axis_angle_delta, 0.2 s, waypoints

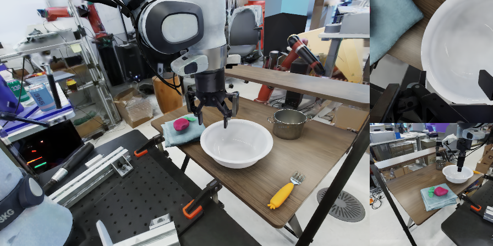R 468 7 124, 1 0 -100, 51 -86 0, 71. Camera 180 -333 420, 42 73 -53, 81 -57 -15

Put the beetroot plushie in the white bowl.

position: -0.7 3.6 0.6; rotation: -0.15 0.09 0.98 3.1; gripper: 7.7
